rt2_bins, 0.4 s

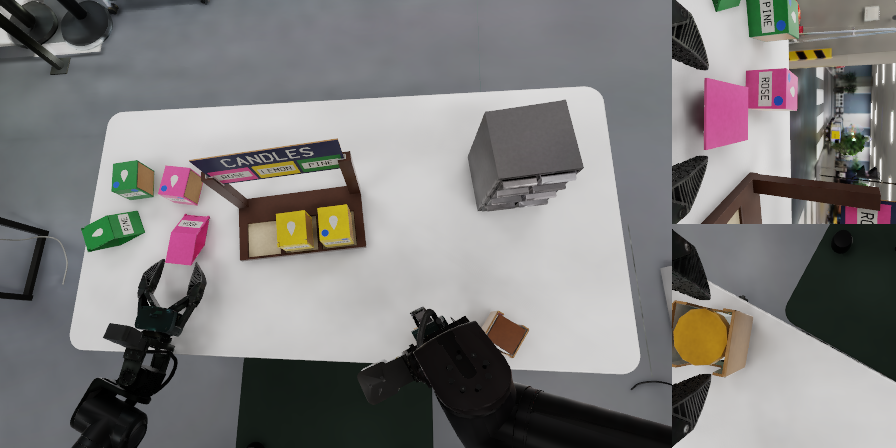R 277 -264 58, 1 -1 -100, 87 49 0, 68. L 427 279 31, 97 -8 -21, -8 -100 0, 78. Camera 305 -201 861, 24 16 -96, 4 -99 -15

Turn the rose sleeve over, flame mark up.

0 128 128 128 128 128 128 71 137 127 125 128 128 128 45
